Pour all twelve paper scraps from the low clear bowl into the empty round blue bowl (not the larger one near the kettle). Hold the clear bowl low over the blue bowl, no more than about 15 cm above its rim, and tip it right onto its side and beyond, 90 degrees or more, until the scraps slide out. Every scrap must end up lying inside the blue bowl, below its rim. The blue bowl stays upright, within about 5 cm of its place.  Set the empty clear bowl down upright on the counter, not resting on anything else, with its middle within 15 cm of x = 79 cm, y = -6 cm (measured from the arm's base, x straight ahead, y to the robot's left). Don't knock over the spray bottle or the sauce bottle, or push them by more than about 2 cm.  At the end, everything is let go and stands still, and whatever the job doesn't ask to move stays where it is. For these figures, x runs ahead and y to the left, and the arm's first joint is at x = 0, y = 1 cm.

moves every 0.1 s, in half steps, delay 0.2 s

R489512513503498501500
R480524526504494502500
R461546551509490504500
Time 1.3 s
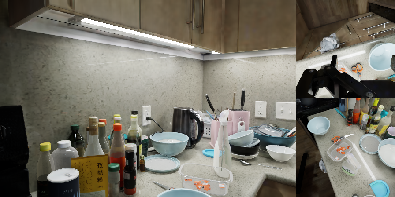C506 R603516360481598505418487444088e647446241

R444564571513484506500
R430584589515480510460
R422596603516476511460
R420604608518474510460
R421606613518474510470
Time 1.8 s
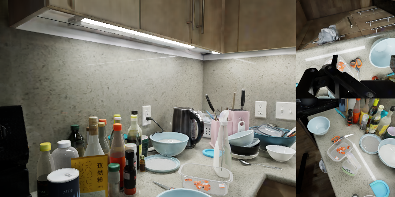C506 R592528373477597512424490436071e643443253

R421608613520472509479
R423608613521472511489
R425608617522472510500
R428608620524472509500
R429612622527470507500
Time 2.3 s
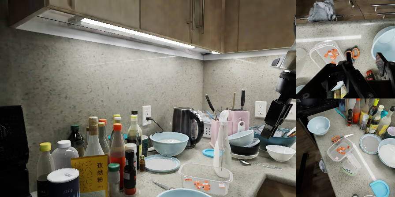C506 R578547388467593517435492424045e632441272

R429614622529470506500
R433620622529468506500
R433624622531468505500
R439616611529470506500
R445608603529472506500
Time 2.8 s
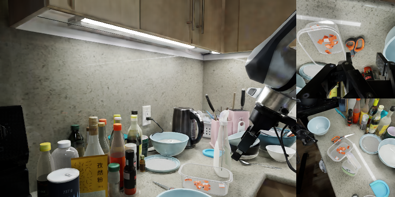C506 R565568404457587523451499413046e613448294

R460584585524478504500
R469560570519482505500
R480530552514488503500
R485506537510492505500
R489492525508496505500
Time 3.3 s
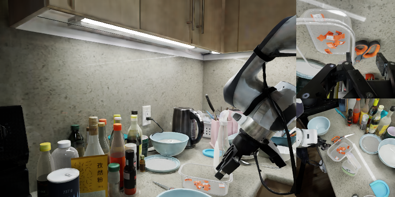C506 R558585416452583527463508408046e601458309

R490488518506498506500
R492488514505498504500
R493490511505498504500
R496492509
R499496505
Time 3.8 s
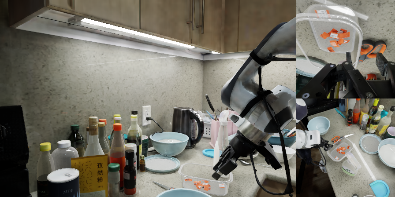C506 R557585418450582528464510407046e601460311

hold
hold
hold
hold
hold
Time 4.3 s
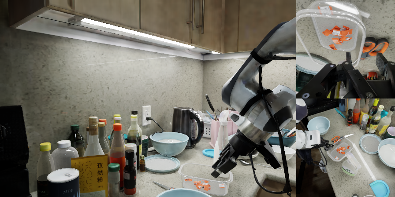C506 R557584419449581529464511407046e600461312

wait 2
R485520507
R474540515
R458566523
R450584530499502498500
R457578530
R469564530
R486538527504504495500
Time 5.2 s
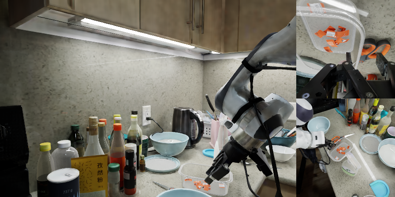C506 R549595420448581527464508407046e597466316

R497516523505504497500
R504502519505504497500
R507498515505502497500
R506498510504502495460
R505500509504502495460
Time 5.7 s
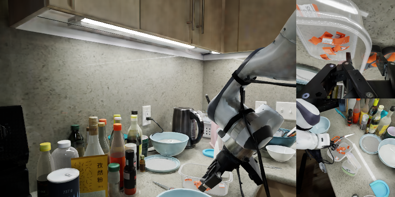C506 R547598423448581527464508407046e594471319

R503502505502502496460
R504502502502502496465
R503502501501502497475
R503502501500500500484
R502494499500500500492
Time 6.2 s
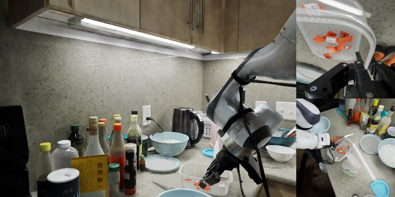C506 R548598424450581529463510408007e594471319

R502484499500500500493
R498456497500500500493
R497428495
R484382481490514499493
R473346467480528498493
R464344452471542499493
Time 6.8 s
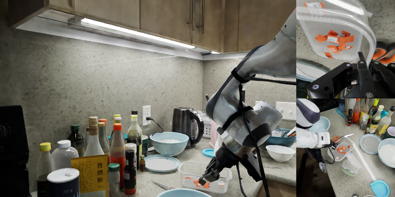C506 R546591425451582530461510408007e595468316

R471380448474538499493
R474404441470544497493
R494442450475536497493
R488444449466548494493
R477440446461554498493
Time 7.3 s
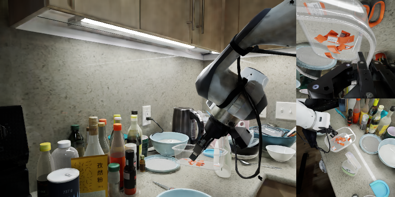C506 R538571422457585529443500418007e595460306

R482448450466546497493
R471444443461552498493
R468444440458558497493
R463446434453566496493
R458446430450570495493
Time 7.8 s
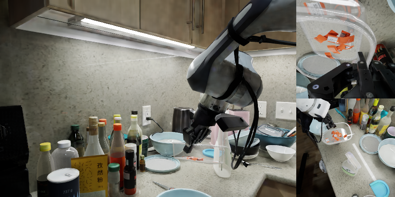C506 R532563415466591524421487440007e592457299

R456454423450572495493
R461462423449574493493
R463472419450576490493
R467482417451576488493
R467492415451576488493
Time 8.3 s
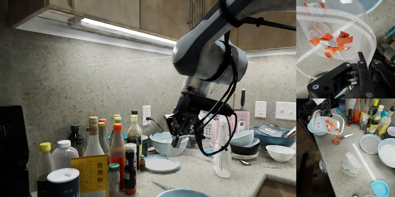C506 R519555402472596509405474483007e590457295

R468500412451576485493
R474506418454568486493
R477506423458562488493
R485506437466550490493
R494502448472542491493
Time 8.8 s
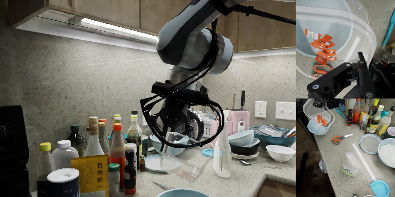C506 R510555386476597494407479529007e587457293

R503498463479528492493
R509496476484518493493
R513494483490512495493
R513494487491510493493
R513494487491510493493
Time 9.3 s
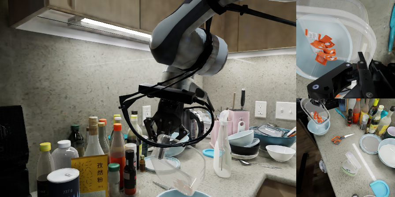C506 R507556381476596489411483543007e585458292

R513494487491508493493
R512494488492506495493
R508496493495504496493
R504498495
hold
